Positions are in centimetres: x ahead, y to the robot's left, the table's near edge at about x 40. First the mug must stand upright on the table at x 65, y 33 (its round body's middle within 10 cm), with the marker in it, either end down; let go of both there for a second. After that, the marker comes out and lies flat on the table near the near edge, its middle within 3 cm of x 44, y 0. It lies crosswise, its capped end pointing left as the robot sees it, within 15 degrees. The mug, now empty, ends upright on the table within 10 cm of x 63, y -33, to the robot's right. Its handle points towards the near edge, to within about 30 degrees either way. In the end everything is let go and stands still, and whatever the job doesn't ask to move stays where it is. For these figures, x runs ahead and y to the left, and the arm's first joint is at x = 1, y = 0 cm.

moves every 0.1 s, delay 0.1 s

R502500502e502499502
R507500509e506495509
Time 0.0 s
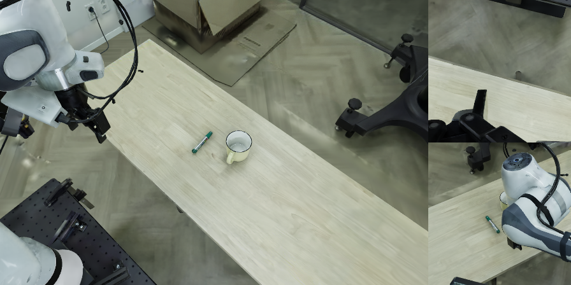C559 R425658351501599483411509546088e371572257

R516500519501500500500e513491520
R525501529501500499500e520487530
R533503536502501499500e526486538
R540507542e532487545
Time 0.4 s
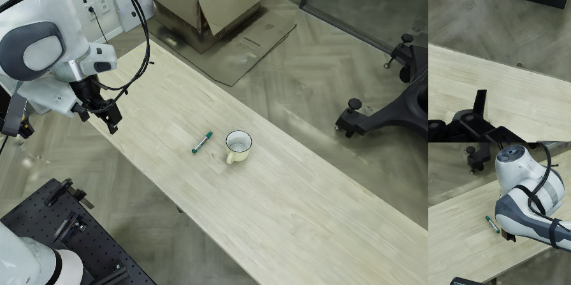C559 R432659360502599485412509546088e377569266

R548512546502501499500e538490552
R554519550502501498500e543495557
R558526550502501498500e545502558
R563534548502502498500e548509560
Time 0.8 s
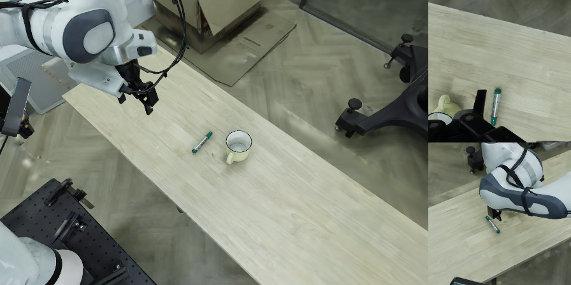C559 R452665379504599488413509548088e392566286

R567542545502502497500e549517560
R567549541501501496500e549524557
R564554536500501496500e548531553
R562558530500501496500e546537548
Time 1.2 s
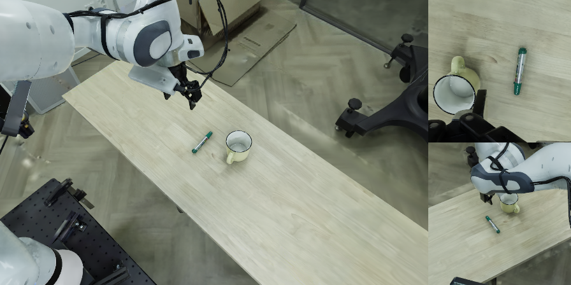C559 R479685396507599490414512550088e412574310

R557560523500500496500e540540542
R550559517501500496500e535541535
R544555512500500496500e531540528
R537549508500500497500e526537522
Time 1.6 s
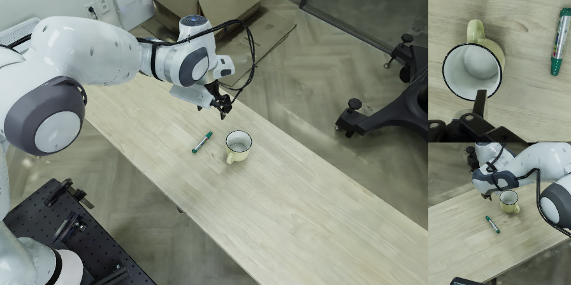C559 R502710404513599490416516551088e428589326

R528540505500500497500e519532517
R521529503e513523511
R511516501e507513506
R505504502e502505503
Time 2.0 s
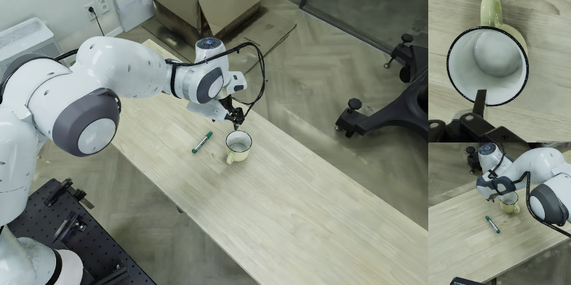C559 R512727405516598490416518551088e436601333

R501498501
R499498501
hold
hold
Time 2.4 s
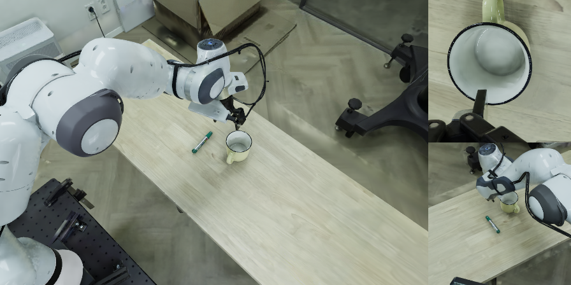C559 R513727406516598490416519551088e437603333

hold
R501510497499499500484
R503521493500499500484
R505529494500500500463
R505525496501500499474
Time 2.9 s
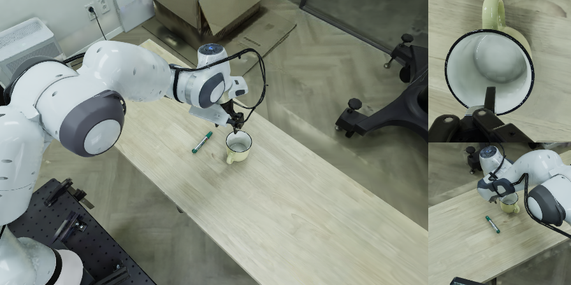C559 R513732404515598490416518551073e437604334

R504518498500500499476
R503514499500500499485
R503511499500500500495
R503509500500500500488
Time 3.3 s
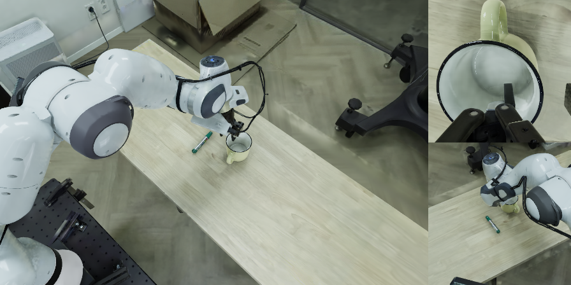C559 R514740402516598490416519551048e439609335

R503507500500500500487
R502508500500500500487
R502508501500500499495
R503508501
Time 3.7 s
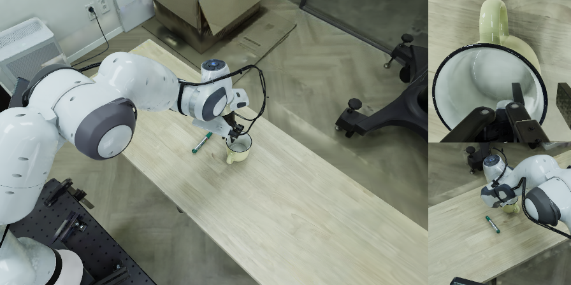C559 R515743402515598490416519551035e440611336

R503507501
R502504501500500500464
R501501500500500500464
R501500500500500500467
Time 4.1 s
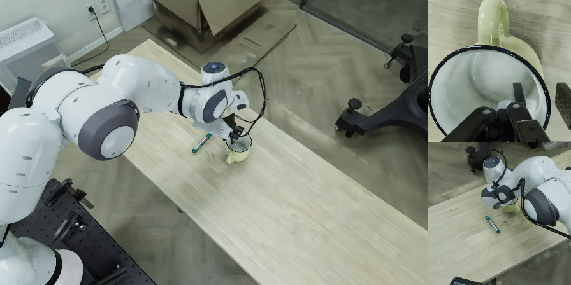C559 R515745402516598490416519551028e441612337

R501500500500500500477
R500500501500500500488
R500500501500500500490
R500500501500500500490
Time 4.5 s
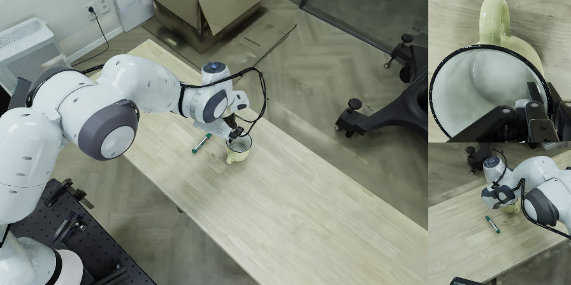C559 R515745402516598490416519551010e441612336

R499486501500500500490
R499471501
R484461509500499500490
R470463518500498500490
R462482522
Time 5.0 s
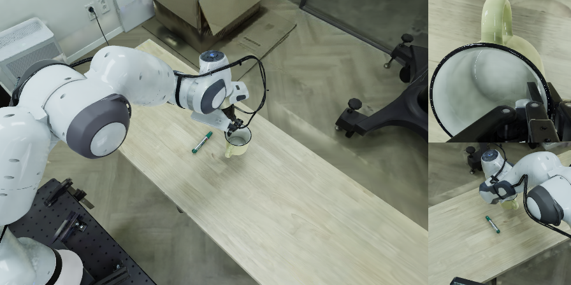C559 R512734405516598490415519550010e438606335

R468495519500498499490
R474500516
R484499511
R480497513500499500490
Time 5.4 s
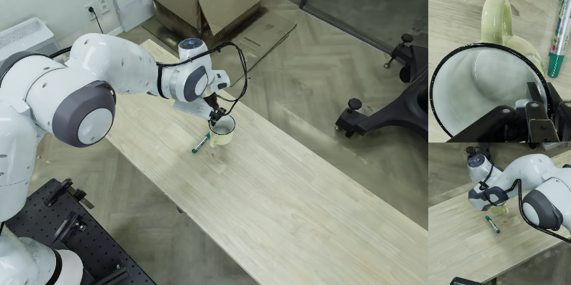C559 R498732413516598491414519548010e432602337

R477498514
R470499519500498500490
R479498513
R482498511
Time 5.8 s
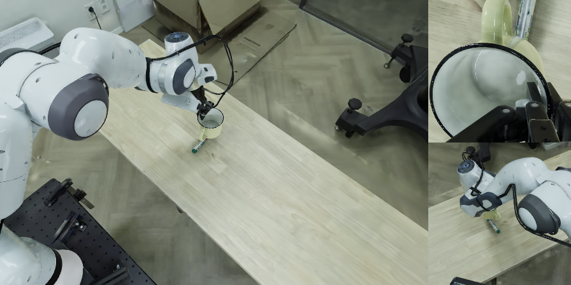C559 R488732420516598491413518546010e428602339

R480499513500499499490
R469499520
R478499514
R484499512500499500490
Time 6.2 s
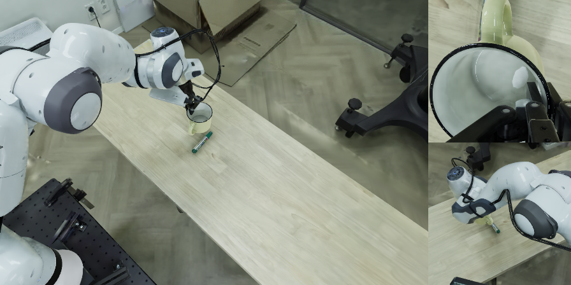C559 R477732426516598491412518545010e424602342

R482500515
R469501521500498500490
R478500515
R483499513
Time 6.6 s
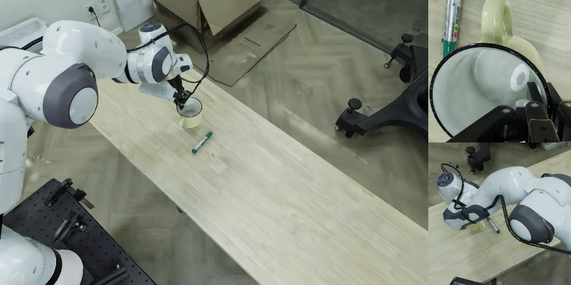C559 R467733433516598492411518543010e421604345

R482499514500499499490
R469501521
R477500515499499499490
R484499513500499499490
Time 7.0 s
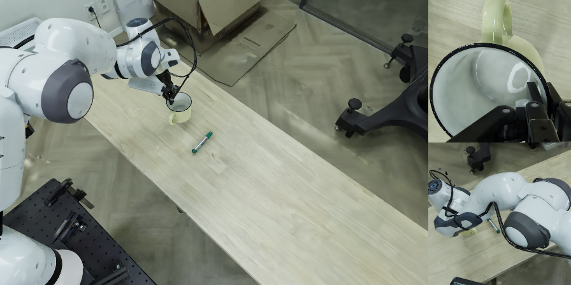C559 R457733439517598492411519541010e417606347

R482499515500498500490
R470501520
R478500515
R483500514500499499490
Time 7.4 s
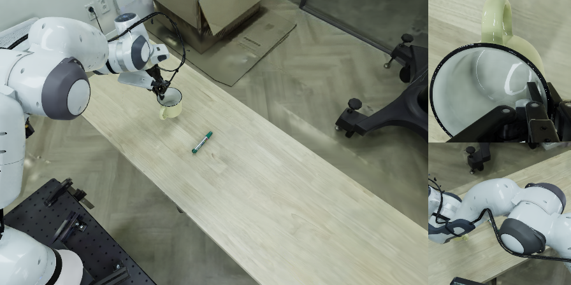C559 R448734445517598492410518539010e414608350

R480499515
R469501521500498500490
R478500514
R484501513
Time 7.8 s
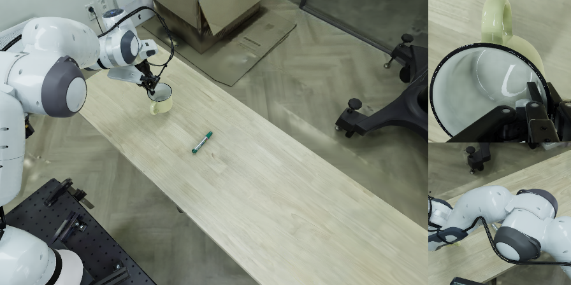C559 R437734452517598492409519537010e410612353

R481502515500499500490
R471503520
R478502515
R492507508
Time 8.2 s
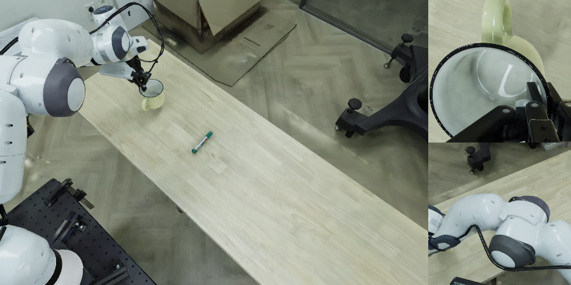C559 R428736458517598493409519536010e406617356

R498512504500499500490
R496514504
R495510505
R498505504
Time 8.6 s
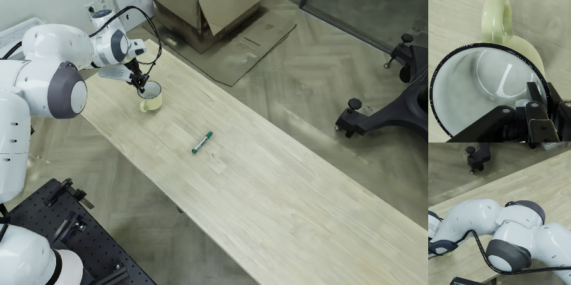C559 R426741460517598493408518535010e405621358

R500504502
R500504501
R500504501
R501504502
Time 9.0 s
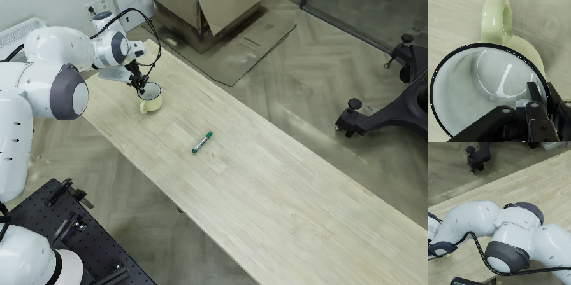C559 R425743460517598492408518535010e405623359

R501504502
R501503502
hold
hold
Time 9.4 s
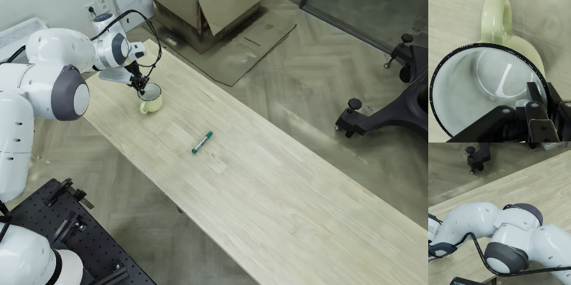C559 R425745460517598493408518535010e405625359

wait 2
R501501500501500499532
R501500500501500499532
R500500500500500500531
R499498499499500500522
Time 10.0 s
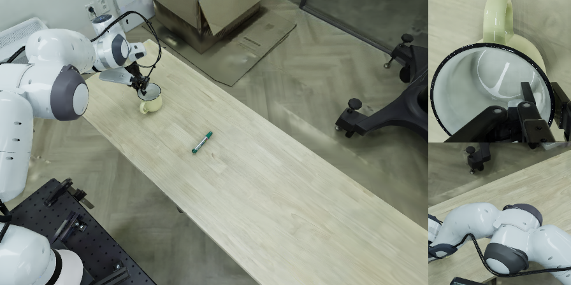C559 R426745460518598493408519535025e405624359

R496485501500500500512
R494474501
R501459497499501501500
R510454491498502502500
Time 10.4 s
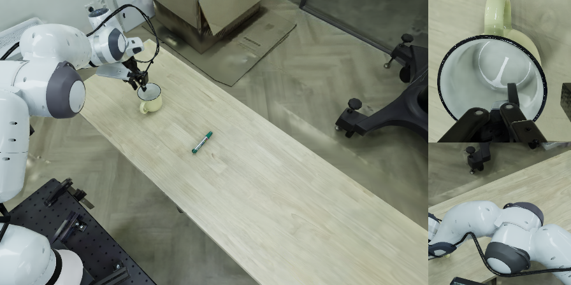C559 R425738461518598493408519535042e405621358

R523474487499503503500
R529494483499503504500
R531508482499503504500
R517502491500502502500
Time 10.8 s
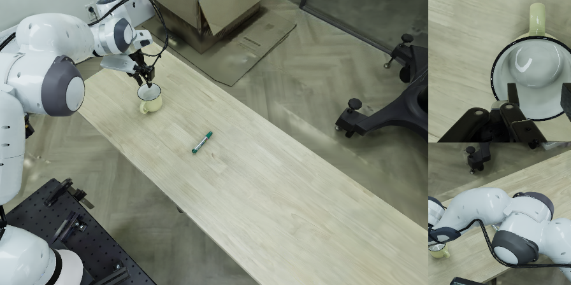C559 R435729455514599491409517539042e409613354

R515500491500502502500
R519504487499503503500
R534507482499504503500
R523503490
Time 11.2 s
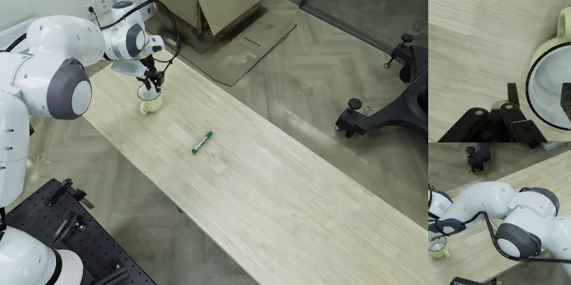C559 R444730450511599489411514543042e413612352

R515504492500501502500
R518505488499502503500
R534507482499504504500
R522505490500502503500
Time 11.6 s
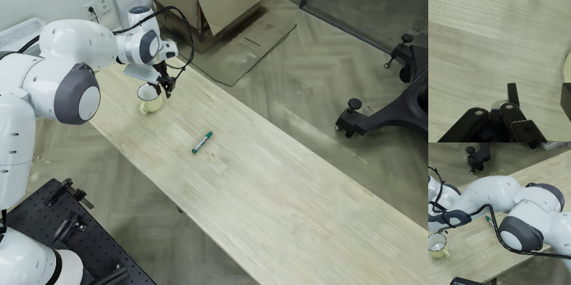C559 R454732445507599488412512546042e418612351

R515505493500502502500
R518505490499503502500
R533508483499503503500
R522505490
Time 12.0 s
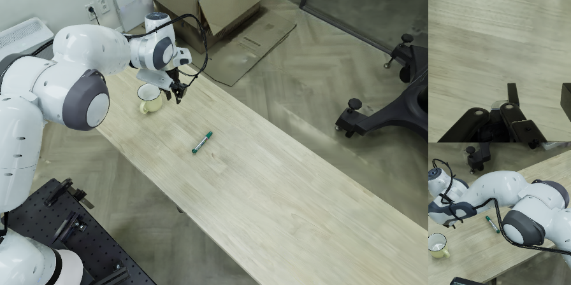C559 R464734440503599487414509549042e423614349

R516505493500502502500
R519505491500503502500
R533508483499504503500
R522506489500502503500
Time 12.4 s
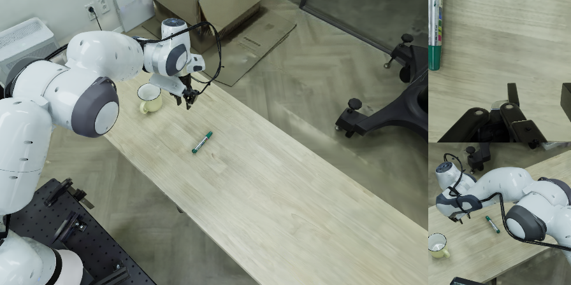C559 R474737435500599486415507553042e428616348

R516504493500502502505
R520505491500503502505
R533508484499504503500
R522506490500502503500
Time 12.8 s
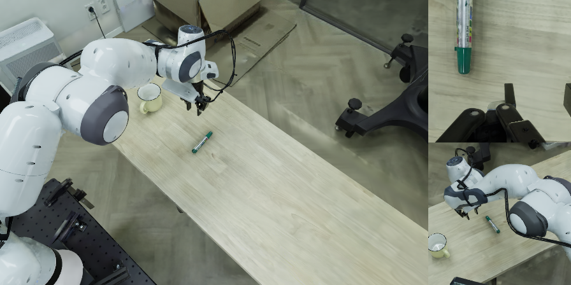C559 R484739430496599486417505556047e433618346

R514504494500501502500
R513503494500502502500
R521505489499502502500
R518505492500501502500
